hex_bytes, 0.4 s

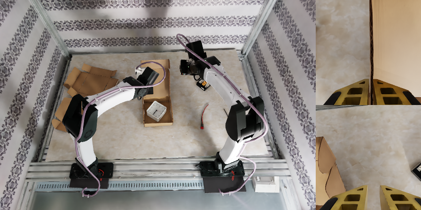R 119 726 612, -18 77 61, 98 17 6, 11. L -97 809 563, -7 77 63, 100 3 7, 1. Camera 936, -2 87 49, 100 2 0

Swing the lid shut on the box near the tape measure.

7D681F86EA565D6954E587857F6781805A6C7FAFFF
